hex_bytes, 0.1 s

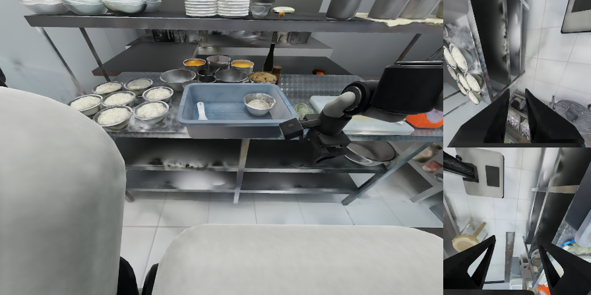R 250 318 298, -1 100 8, -9 -8 99, 75. L -349 353 224, 1 87 50, -1 50 -87, 28. Base. Camera 506, 1 72 70, 100 -1 0

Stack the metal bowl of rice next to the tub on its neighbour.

800800800800800800295800800800800800800B0083D7FC801
